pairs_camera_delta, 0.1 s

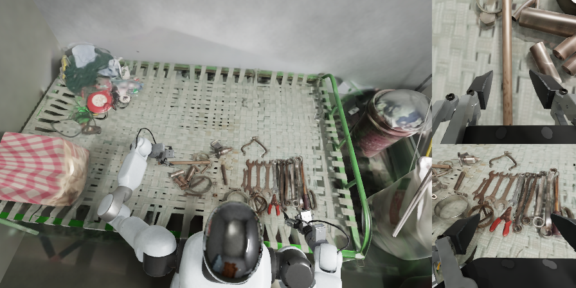R 383 328 1193, -16 -36 92, 98 -14 12, 98. L -265 104 1486, 41 32 85, 3 93 -36, 54. Camera 1403, 2 -53 -85

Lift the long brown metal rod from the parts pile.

L: position x=-1 y=-2 z=+8 rotation rx=-0.7 ry=-0.2 rz=+1.5 grip=-1
